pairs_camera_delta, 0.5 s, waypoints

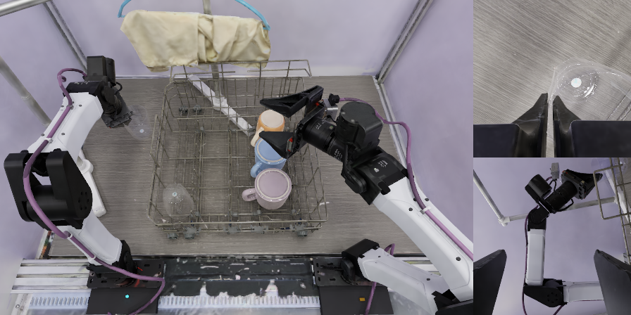R 67 -85 620, -71 -50 49, 3 67 74, 87. L -347 -109 867, -24 0 97, 85 -48 20, 6. Camera 856, -1 -50 -87

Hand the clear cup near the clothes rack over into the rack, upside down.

R: position x=+0 y=-8 z=-8 rotation rx=+1.6 ry=-0.4 rz=+1.0 grip=+1 | L: position x=+7 y=+58 z=-163 rotation rx=+6.5 ry=+16.0 rz=-11.3 grip=-6
